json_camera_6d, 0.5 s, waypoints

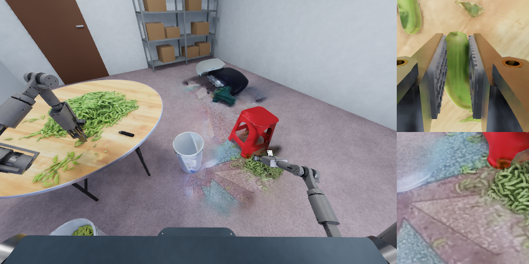R 420 164 907, -3 -1 100, 100 1 3, 81. L -616 35 726, -2 72 69, 39 64 -66, 13. Base. Camera 1371, 1 -72 -70
{"right": {"position": [0.420, 0.164, 0.907], "rotation": [0.014, -1.000, -0.010, 1.000, 0.014, 0.027], "gripper": 0.081}, "left": {"position": [-0.616, 0.035, 0.726], "rotation": [0.919, -0.262, 0.295, 0.394, 0.643, -0.657], "gripper": 0.013}, "base": [0.000, 0.000, 0.000]}

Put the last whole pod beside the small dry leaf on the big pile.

{"right": {"position": [0.420, 0.163, 0.907], "rotation": [0.012, -1.000, -0.011, 1.000, 0.012, 0.026], "gripper": 0.081}, "left": {"position": [-0.647, -0.001, 0.719], "rotation": [0.723, -0.564, 0.398, 0.685, 0.516, -0.514], "gripper": 0.013}, "base": [0.000, 0.000, -0.001]}
